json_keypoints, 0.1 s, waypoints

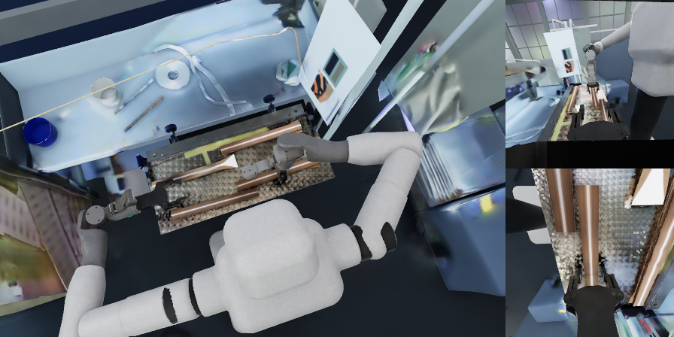R 299 -131 14, 1 5 -100, 100 2 1, 48. L 306 202 165, 2 -100 0, -100 -2 0, 50. Camera 48 52 1229, 23 -8 -97, -30 -95 1
{"right": {"points": [298.6, -137.0, 133.5, 265.2, -131.7, 13.4, 333.3, -130.2, 13.9]}, "left": {"points": [304.1, 322.4, 164.7, 271.0, 201.9, 164.7, 340.9, 203.0, 164.5]}}

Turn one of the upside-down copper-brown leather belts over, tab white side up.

{"right": {"points": [298.1, -135.4, 132.6, 288.2, -129.8, 12.7, 308.2, -129.2, 12.8]}, "left": {"points": [303.9, 321.7, 164.1, 271.3, 201.1, 164.6, 340.9, 202.3, 164.6]}}
